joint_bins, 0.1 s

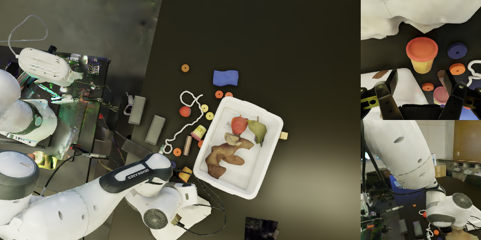R joints -48 51 31 -115 -1 164 -90, 597 -106 67, 20 34 -92, -89 46 -3, 75. Camera 568 -47 1139, -3 15 -99, 98 18 0

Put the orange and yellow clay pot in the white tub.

127 128 129 128 127 128 129 215
